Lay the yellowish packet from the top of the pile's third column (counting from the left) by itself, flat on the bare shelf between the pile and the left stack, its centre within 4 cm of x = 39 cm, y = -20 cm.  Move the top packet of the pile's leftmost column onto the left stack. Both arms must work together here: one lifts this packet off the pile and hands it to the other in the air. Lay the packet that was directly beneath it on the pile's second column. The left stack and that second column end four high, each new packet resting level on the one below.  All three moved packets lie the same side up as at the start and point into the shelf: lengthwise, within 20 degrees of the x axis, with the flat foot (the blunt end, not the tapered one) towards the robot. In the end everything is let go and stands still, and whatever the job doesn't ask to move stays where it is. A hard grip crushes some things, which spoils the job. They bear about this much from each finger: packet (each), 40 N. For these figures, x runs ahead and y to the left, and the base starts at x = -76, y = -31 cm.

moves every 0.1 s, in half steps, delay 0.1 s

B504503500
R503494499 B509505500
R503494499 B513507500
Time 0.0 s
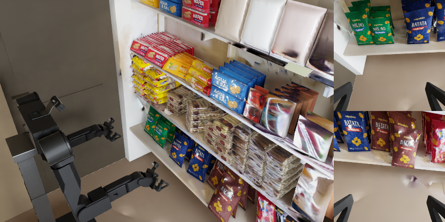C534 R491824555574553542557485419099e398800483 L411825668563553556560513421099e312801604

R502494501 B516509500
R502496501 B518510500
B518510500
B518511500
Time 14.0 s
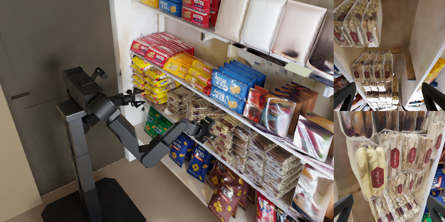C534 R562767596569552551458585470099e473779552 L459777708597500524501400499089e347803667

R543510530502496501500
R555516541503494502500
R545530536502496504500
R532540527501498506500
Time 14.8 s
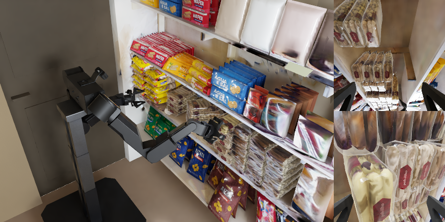C534 R574771601569550552462587468099e477776556 L459777708597500524501400499089e347803667

R470538501500498507500
R460536494500498507500
R456530489501498506500
R460524487500500507500
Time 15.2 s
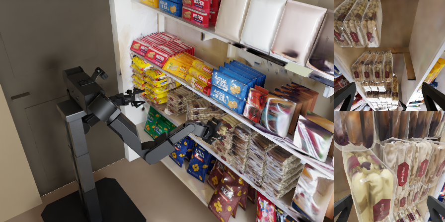C534 R571772599569549553462587468100e475778555 L459777708597500524501400499089e347803667

R468504490
R477484494
R485476497
R492472497
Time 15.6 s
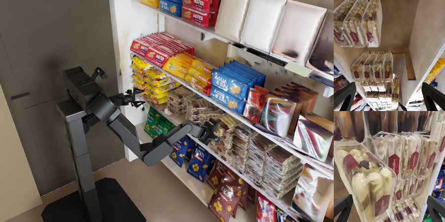C534 R567772597567553552458585469100e474779553 L459777708597500524501400499089e347803667

R493480503
R497482505
R498486503
R498486503
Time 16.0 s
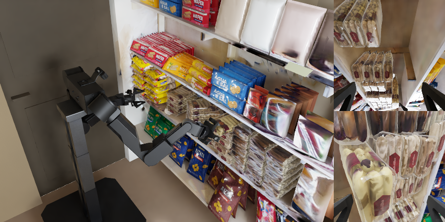C534 R566771597566553552457585468100e474778552 L459777708597500524501400499089e347803667

R498486503
R498490503
R499494502
hold
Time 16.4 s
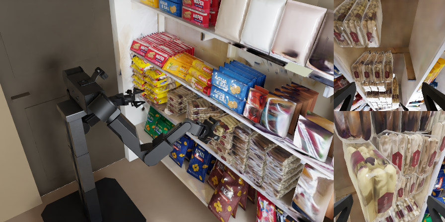C534 R566769598567552553458585468100e474778552 L459777708597500524501400499089e347803667

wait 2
R502500501505500493500
R500502503508500489500
R497510505517502483500
R489526512522500479500
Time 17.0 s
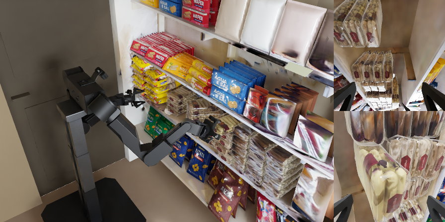C534 R568765596573542554469591472100e471781554 L459777708597500524501400499089e347803667

R485538519527500479500
R488534511525502478500
R491530506525502478500
R493536507525502481500
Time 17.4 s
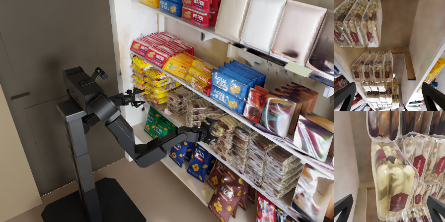C534 R567763599579515560491599487100e462789559 L459777708597500524501400499089e347803667

R499546509522502489495
R505550513519502494495
R516542519510500500490
R523538523505500506490
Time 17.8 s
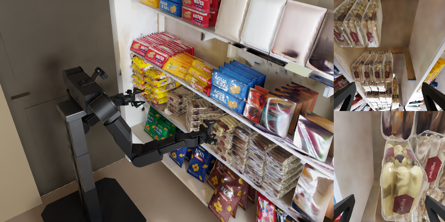C534 R568766600580499560503600498092e458792564 L459777708597500524501400499089e347803667

R518528520504500508490
R512512518504500505490
R507514517502500504490
R506516516503498507490
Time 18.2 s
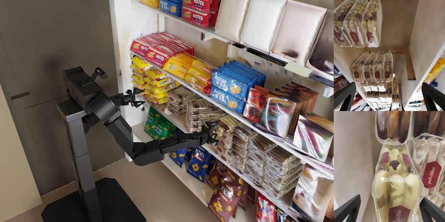C534 R571765601581498559502600499074e459792565 L459777708597500524501400499089e347803667

R502518514503498507492
R500516510502500504490
R500516510502500504490
R500516510502498504490
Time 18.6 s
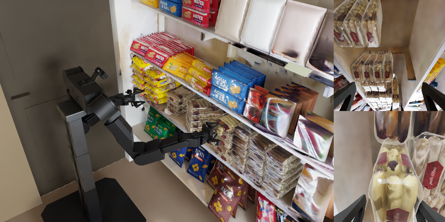C534 R571766602581499559501600500059e460791566 L459777708597500524501400499089e347803667

R500516510502498504490
R499514509502500504490
R499508509502500501490
R498506506502498501490
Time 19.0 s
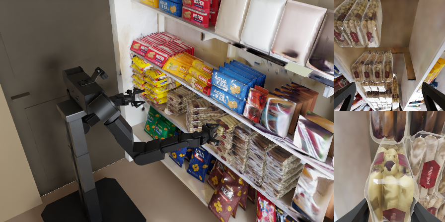C534 R571767603581500559500600500050e460791566 L459777708597500524501400499089e347803667

R500504503499500502490
R501504498499500502495
R500500500500500500495
R500490497500500500495
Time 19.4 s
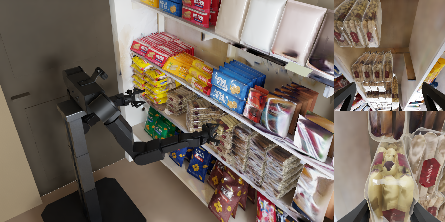C534 R571767603581500559500600500049e460791567 L459777708597500524501400499089e347803667

R496482495500500500505
R495472494
R491468491
R494472491
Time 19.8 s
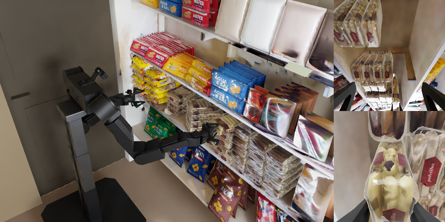C534 R571766603580501559498600501049e460791567 L459777708597500524501400499089e347803667

R496476492
R497478493
R497478493
R497478493
R497478493
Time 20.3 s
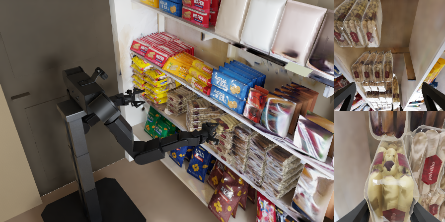C534 R570766603580502559497600501049e460791567 L459777708597500524501400499089e347803667

R498484496
R498486496
R500490497
R500494497
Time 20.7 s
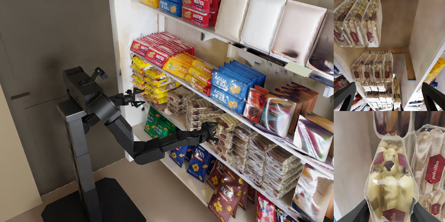C534 R570764603580501559498600501049e460791567 L459777708597500524501400499089e347803667

R500496497
R500496497
R502498497
hold
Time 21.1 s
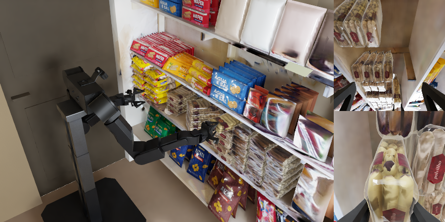C534 R570764603580500559499600501049e460791567 L459777708597500524501400499089e347803667

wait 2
R492502511
R482502526
R466502552
R454506570502500501500
R449512577
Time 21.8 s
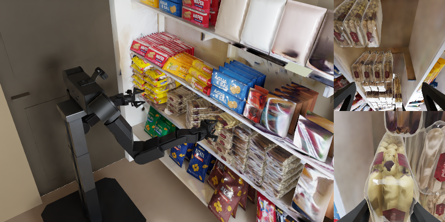C534 R567761608582500558500600500049e458792569 L459777708597500524501400499089e347803667

R449514574
R450506568500500500500
R452504569
R449506577503498500500
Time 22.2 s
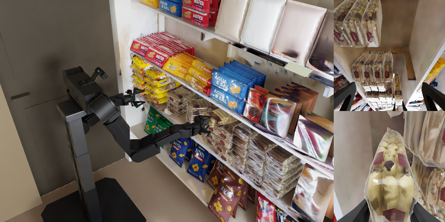C534 R559762620582500558500600499049e453795577 L459777708597500524501400499089e347803667

R450510572
R449510569503500502500
R448506571
R447504573
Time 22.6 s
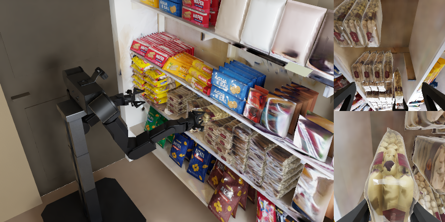C534 R552763631583500556500600499049e447797584 L459777708597500524501400499089e347803667

R449504569
R448508571502498504500
R448508571
R448506571503498502500e474506516
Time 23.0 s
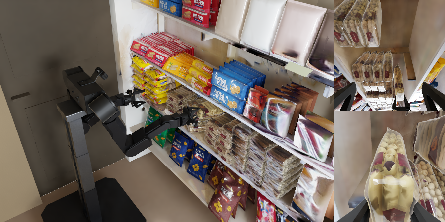C534 R544763642583501555500600499049e443798590 L459777708597500524501400499089e347803667

R447504573e477504508
R444508573499498502500
R451504563
R446504574e480502518
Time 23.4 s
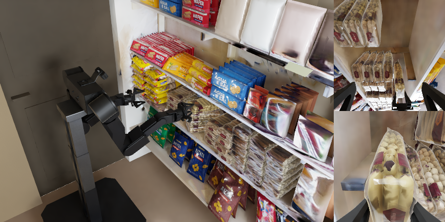C534 R537763653584501554500600498049e439798593 L459777708597500524501400499089e347803667

R445504576e488500511
R448504571502496501500
R453510564
R449512574e486498520
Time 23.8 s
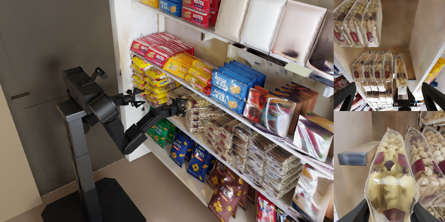C534 R530761664585499552502600499049e438798596 L459777708597500524501400499089e347803667

R447516580501496506500e496498512
R448520578497496505500
R452522572
R450520572501498506500e493494524
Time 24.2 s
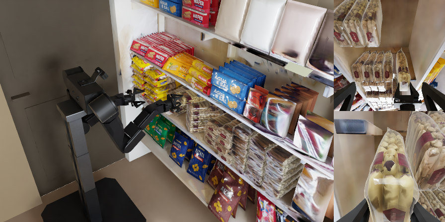C534 R522761675586499551502600499049e437797599 L459777708597500524501400499089e347803667

R460516557501494506500e510496502 Le500500500
R464514555498494503500
R485510529e519494501 Le500500500
R474504548e518490513
